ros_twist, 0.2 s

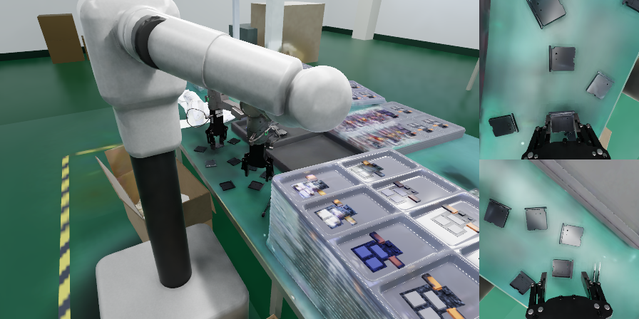R 263 -156 45, 8 12 -99, 66 -75 -4, 58. L 240 102 31, -7 -12 -99, -94 -33 11, 35. Camera -110 -780 545, 38 76 -52, 89 -45 -1

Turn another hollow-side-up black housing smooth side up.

right_twist: {linear: {x: -0.008, y: -0.005, z: -0.050}, angular: {x: -0.38, y: 0.26, z: -0.26}}
right_gripper: {position: 0.059}
left_twist: {linear: {x: 0.002, y: 0.000, z: -0.052}, angular: {x: 0.39, y: -0.23, z: -0.21}}
left_gripper: {position: 0.024}
